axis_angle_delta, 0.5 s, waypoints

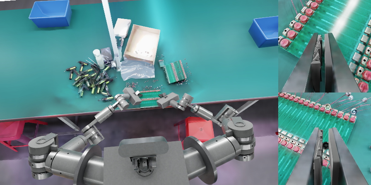R 532 -196 56, 68 36 -64, 44 -90 -3, 6. L 568 -29 20, 36 -61 -71, -86 -50 0, 3. Camera -105 10 1381, 46 -2 -89, -8 -100 -2

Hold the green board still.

right position: 0.1 0.0 -0.2; rotation: 0.82 -0.03 -0.57 0.1; gripper: 0.6
left gripper: 0.1
